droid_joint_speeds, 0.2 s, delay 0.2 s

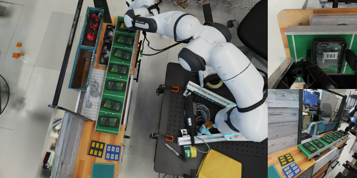R joints -36 74 -8 -59 27 142 -60, 612 -501 76, 24 1 -97, -3 100 1, 66. Camera 455 201 1291, 5 -24 -97, -98 -19 0

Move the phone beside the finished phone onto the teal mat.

[0.01, -0.08, 0.00, -0.08, 0.00, -0.01, 0.00, 0.10]
